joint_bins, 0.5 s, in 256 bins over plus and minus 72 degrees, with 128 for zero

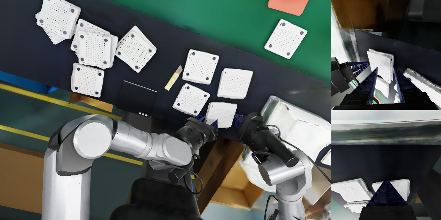R joints -11 -47 27 -114 -50 81 35, 242 -209 13, 0 15 -99, -100 -3 -1, 0. L joints -65 28 -100 -111 18 46 132, 202 -114 29, 10 -55 -83, -15 81 -56, 47. Camera 544 185 767, -43 -15 -89, 32 -95 0

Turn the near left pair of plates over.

125 126 126 117 125 138 138 0 118 139 129 115 139 128 132 118
